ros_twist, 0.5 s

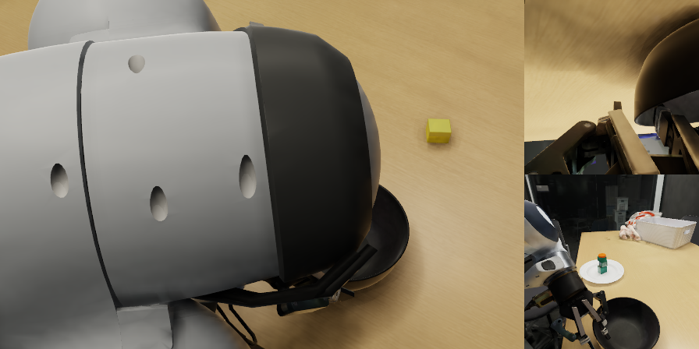R 282 -191 67, -10 -77 -64, 95 -26 16, 35. Camera -187 2 856, 63 -13 -77, -20 -98 0

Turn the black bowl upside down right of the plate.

twist: {linear: {x: 0.002, y: 0.000, z: -0.002}, angular: {x: 0.00, y: -0.01, z: 0.00}}
gripper: {position: 0.000}
